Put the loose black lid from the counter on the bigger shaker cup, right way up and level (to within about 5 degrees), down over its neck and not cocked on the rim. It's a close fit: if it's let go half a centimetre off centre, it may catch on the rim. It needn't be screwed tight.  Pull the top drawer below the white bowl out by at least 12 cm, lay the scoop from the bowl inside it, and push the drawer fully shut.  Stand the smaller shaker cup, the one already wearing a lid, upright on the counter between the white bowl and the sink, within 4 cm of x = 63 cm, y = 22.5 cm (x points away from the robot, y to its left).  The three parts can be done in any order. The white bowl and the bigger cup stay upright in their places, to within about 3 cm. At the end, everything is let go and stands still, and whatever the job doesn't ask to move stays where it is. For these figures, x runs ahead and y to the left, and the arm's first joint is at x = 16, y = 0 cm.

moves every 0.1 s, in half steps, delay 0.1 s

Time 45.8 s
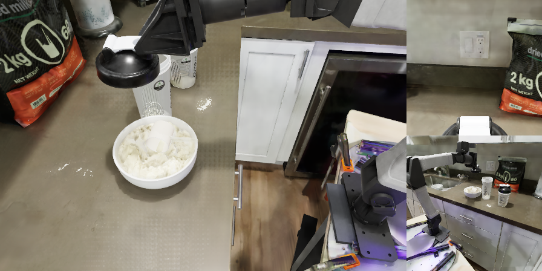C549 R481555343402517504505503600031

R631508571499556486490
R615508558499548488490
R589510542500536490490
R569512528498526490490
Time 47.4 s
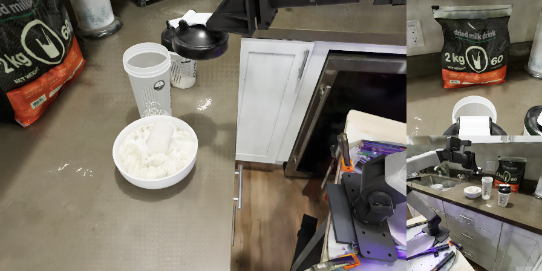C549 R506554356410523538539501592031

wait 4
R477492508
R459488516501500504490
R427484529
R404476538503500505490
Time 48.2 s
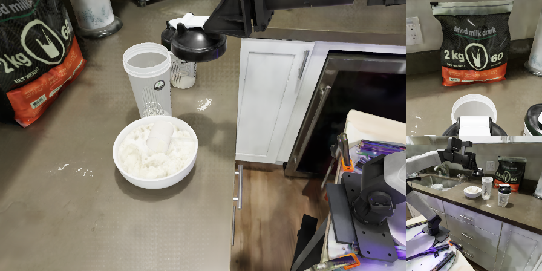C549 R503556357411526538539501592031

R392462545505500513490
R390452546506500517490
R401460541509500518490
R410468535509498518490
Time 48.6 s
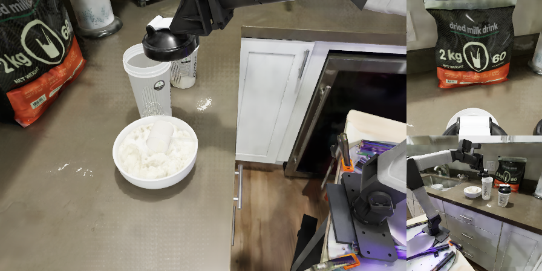C549 R489558364412529538540501592031

R436490524506498517490
R453502518506498515490
R467506510505498513490
R475518506504498509490
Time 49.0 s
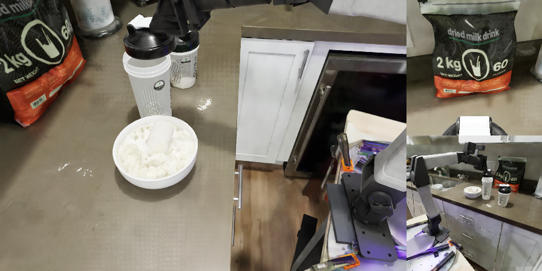C549 R481561367411526538540501592031

R481518505504498507490
R483512504504498509490
R484506502504498509490
R490516500503498503490
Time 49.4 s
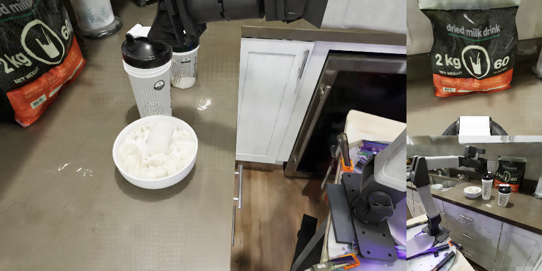C549 R480565368411525538540502592031

R494514500
R498512499
R499512496
R499510496
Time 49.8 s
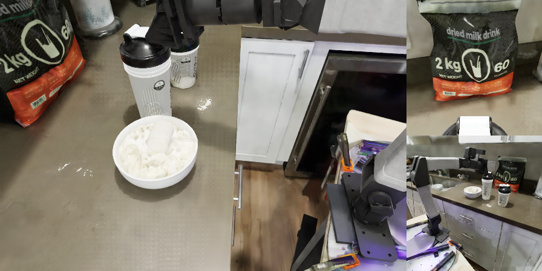C549 R479566368410523538540502592031

R500512498
R500510498
R499510496
R500508498
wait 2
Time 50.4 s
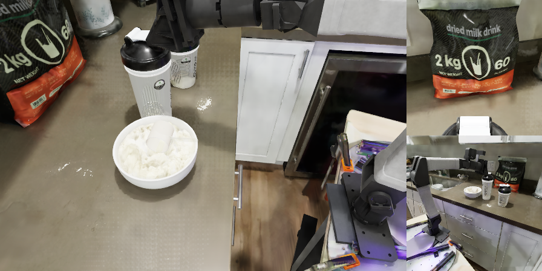C549 R479567368411524538540502592031

R500500498502500500534
R500500498502500500534
R500500500500500500533
R500500502500500500512
hold
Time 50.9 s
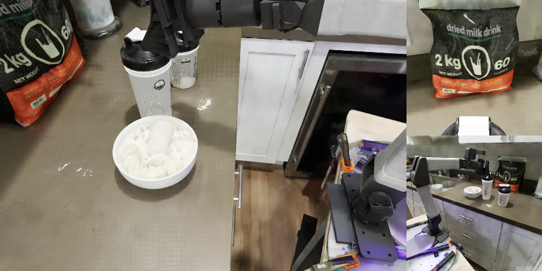C549 R479567368411524538539501592066

hold
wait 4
R509496494496500493500
R518494491492500485500
R540454488493504489500
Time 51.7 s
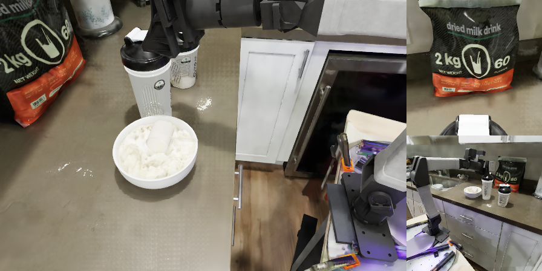C549 R480568368411526538539501592065

R557408490497510497500
R598398494497528505500
R638400501498544509500
R628454526493562504500
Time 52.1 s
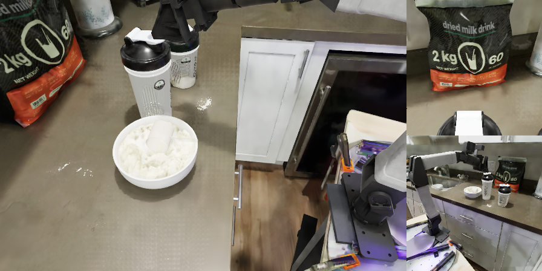C549 R488559367414530542544501590065

R595506549487574497500
R548566568480578486500
R519604578476576477500
R508598572480566478500
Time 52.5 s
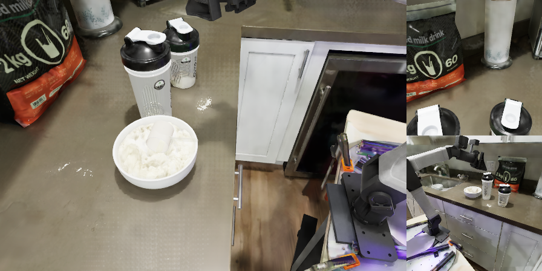C549 R501556372431531566570503571065

R503570563486556485500
R503528547493542496500
R500498535497532503500
R499488523500522506500
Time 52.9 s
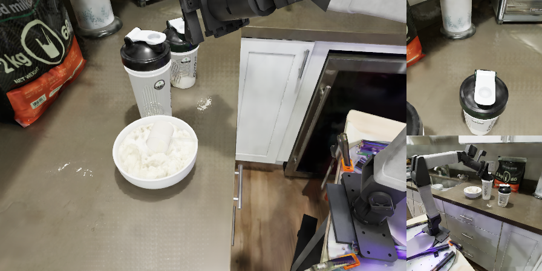C549 R501571380453544577585498553065

R499488515500514506500
R499494511501510504500
R498494509499508504500
R496494507499506504500
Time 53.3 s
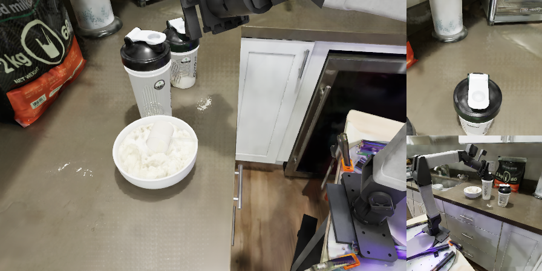C549 R501570381457543579587498549065

R496496507499506504500
R496496507
R497498505
R499498504
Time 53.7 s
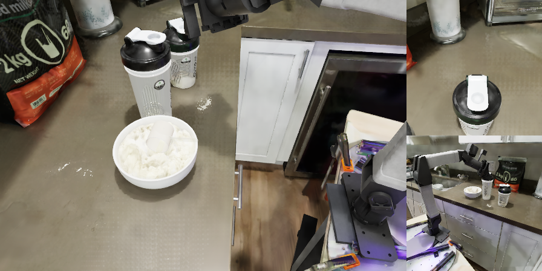C549 R501569382458543580588500547065

hold
hold
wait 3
R490498517500492500500
R477498531500484500500
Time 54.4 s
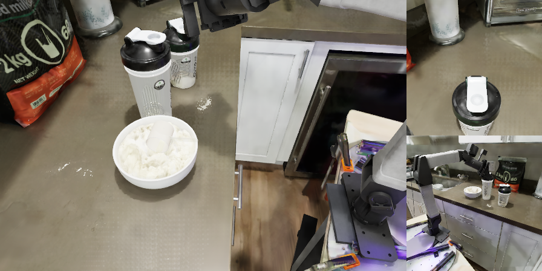C549 R501569383458543580589500546065

R472498571500486500500
R467498601502488500500
R449502618505490503500
R429506621506490507500
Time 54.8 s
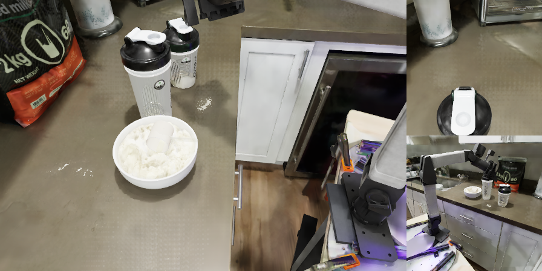C549 R500571396461545580590500544065

R408514595508488508500
R397518573509486510500
R416526544508486508500
R439528529508486508500
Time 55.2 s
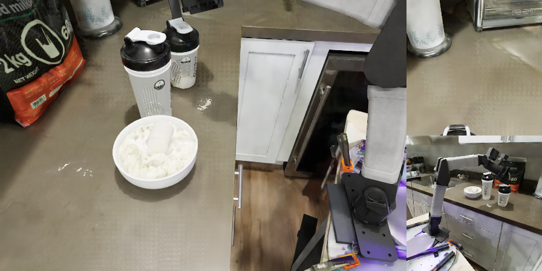C549 R491577413462545580590500543065

R461524516505488505500
R472524513505490505500
R480526509504492501500
R483528506502492500500
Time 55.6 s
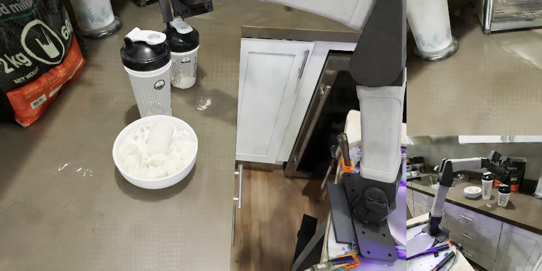C549 R486580415459544580589501545065

R483522504502492500500
R482516502502492500500
R484516502502492500500
R484516502502492500500
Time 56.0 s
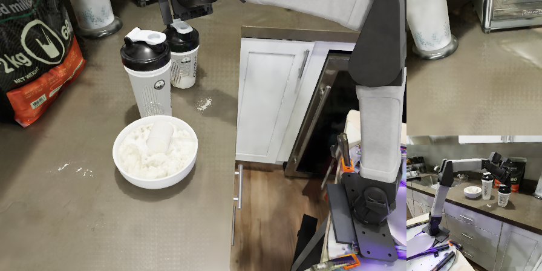C549 R486581416459544580589501545065

R486514501502492500500
R490510500
R494504500
hold
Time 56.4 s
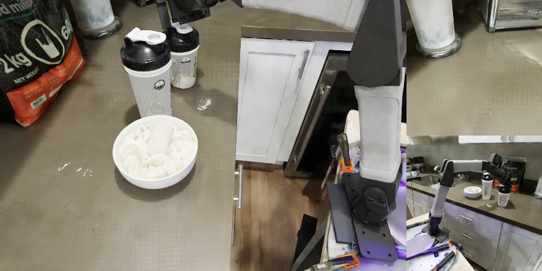C549 R485583416457543579588500548065

hold
hold
hold
hold
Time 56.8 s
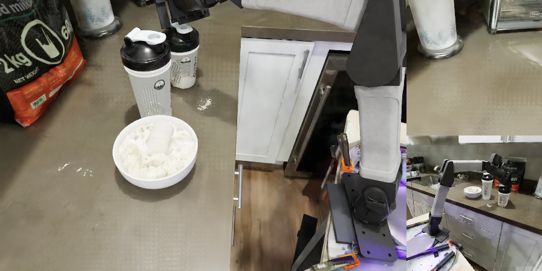C549 R484583416456543579588500548065

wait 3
R502498500500500500460
R502498500500500500460
R502498500500500500460
R502498500500500500462
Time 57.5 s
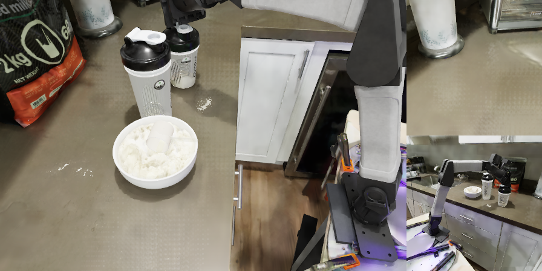C549 R484583416456543579587500549039

R502498500500500500462
R502498500500500500462
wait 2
R504490491497496497490
R506480482494492493490
R524450455494484493490
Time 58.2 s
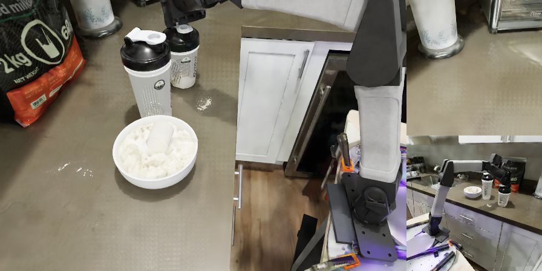C549 R484583416456543579587500549039

R542424430494478493490
R561396396500472498490
R575370370503466503490
R580364350506462509490
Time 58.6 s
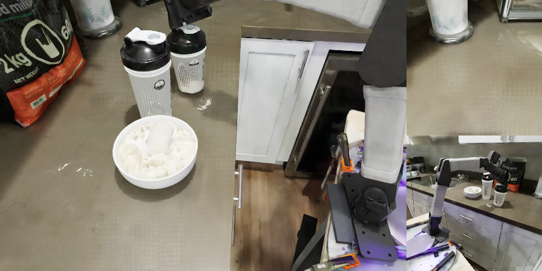C549 R489580408451550572582498557039

R572374340507460511490
R565410331504458507490
R563442332500458502490
R558464335500460500490
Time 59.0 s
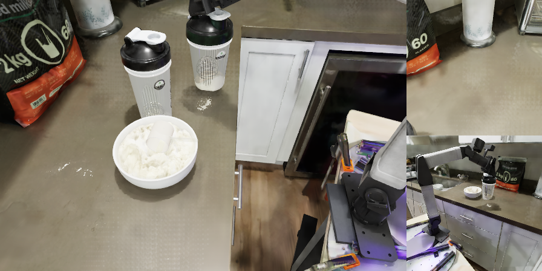C549 R501563385437545563571500571039

R555464338500462500490
R534460337503460503490
R517454335504460507490
R492460335502458510490
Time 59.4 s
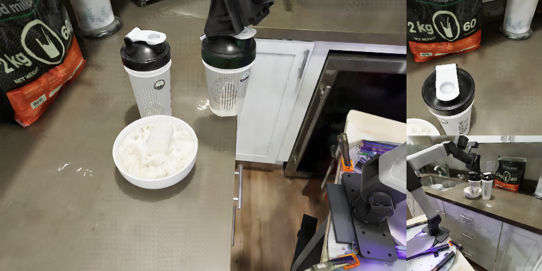C549 R506559359424546547553501585039

R475470339502458508490
R457478350502462508490
R444480357500466508490
R425484366498468507490
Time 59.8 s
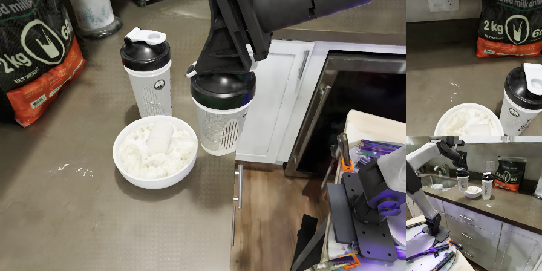C549 R501557330413545522525500597039

R408480370498470509490
R400470372497470513490
R398460371494470518490
R393448368493468522490
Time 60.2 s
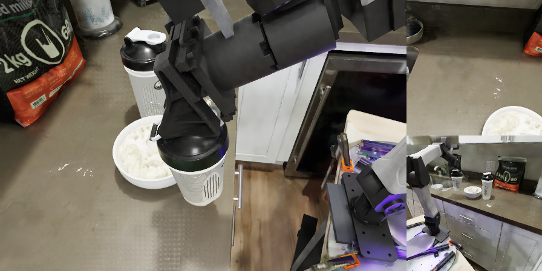C549 R489564308414551505504498600039

R388442363492466525490
R384444366489468530490
R386450372489468532490
R405478400491476529490
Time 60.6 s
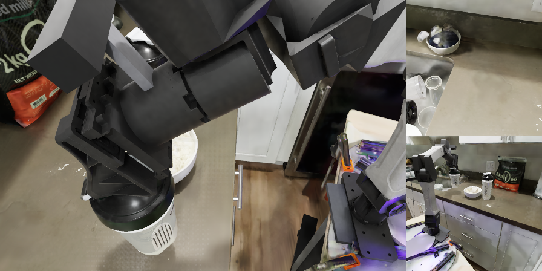C549 R472565289413549490489500599039

R421500421492482527490
R446524449493490520490
R459546467496494516490
R471552476497496511490
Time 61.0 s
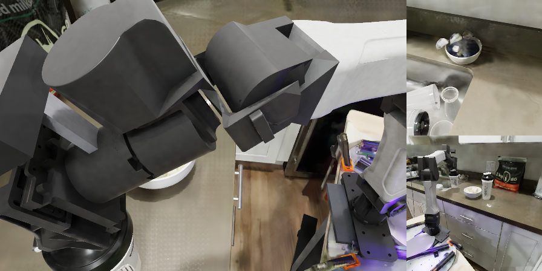C549 R462573280413546483481501598039

R478542479497496511490
R481512480495496514490
R487500483497496513490
R499502488498498507490
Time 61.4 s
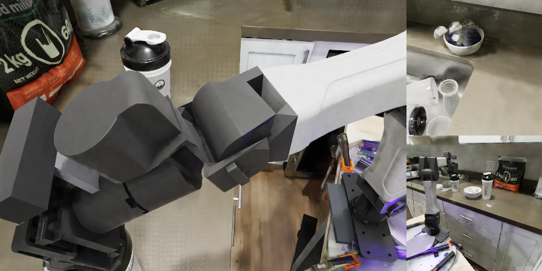C549 R459583278413545482480501598039

R503502489
R508502492
R511502493
R511504493
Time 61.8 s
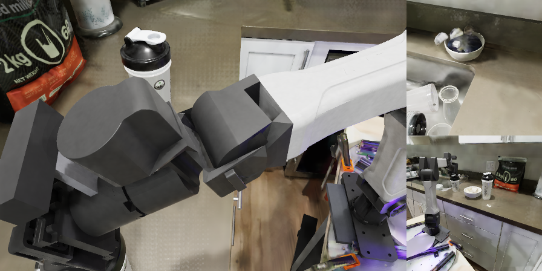C549 R458583278411542482480501598039

R512504491
R511504493
R511504493
R509504496
R507504496
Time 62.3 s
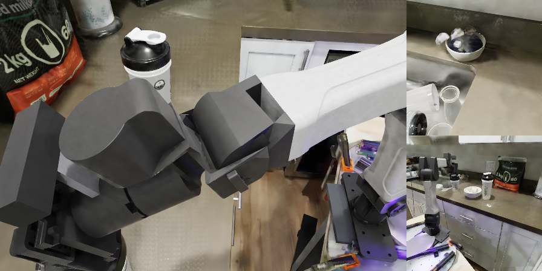C549 R458583278411542481480501598039

R508504498
R506504499
R506504500
R504502501
R504502501
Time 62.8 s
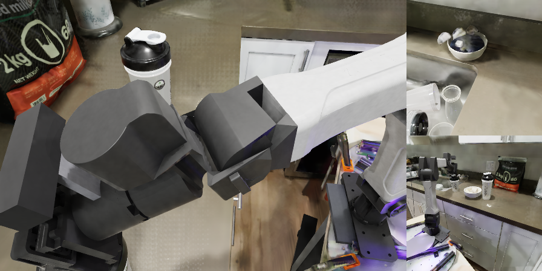C549 R459583277411542481479501598039

R504502501
R504502501
R502502501
R503502503
R503502503
R502502501
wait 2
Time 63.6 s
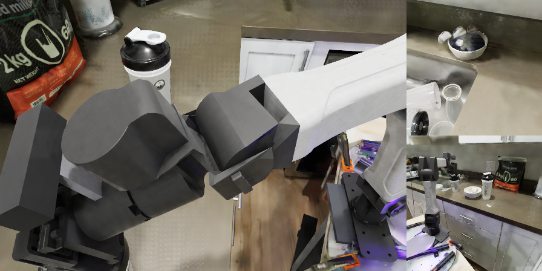C549 R459583277412542481479501598039

hold
R500502502500500498518
R500500502500500500518
R500500500500500500517
R492490500
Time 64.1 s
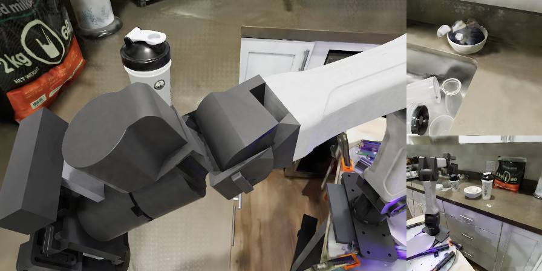C549 R461585277413546481479501598056

R497472503501500504500
R508464506503500497500
R530422511500502500500
R544384512494504508500
